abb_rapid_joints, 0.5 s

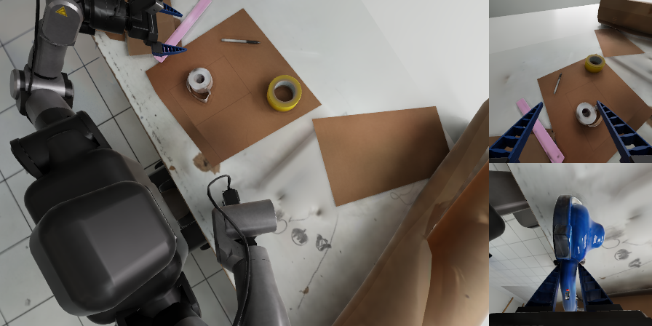R joints 28 -162 -49 -134 46 -61 83, 188 -185 162, -20 -22 -95, 95 -26 -14, 31. L joints 16 52 54 -121 -86 -77 -67, 345 412 222, 76 -32 -57, -38 -92 1, 101. Camera 285 -51 933, 4 6 -100, 86 -51 0
T_ROB_R: MoveAbsJ [27.8,-162.2,-48.8,-134.1,46.5,-60.8,82.7], vmax, fine, tool0;
T_ROB_R: g_MoveTo 31.5;
T_ROB_L: MoveAbsJ [15.9,52.2,54.2,-120.7,-85.6,-77.3,-66.6], vmax, fine, tool0;
T_ROB_L: g_MoveTo 101.0;

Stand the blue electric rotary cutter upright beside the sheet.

T_ROB_R: MoveAbsJ [30.8,-162.2,-52.9,-133.3,53.4,-63.6,69.4], vmax, fine, tool0;
T_ROB_R: g_MoveTo 0.0;
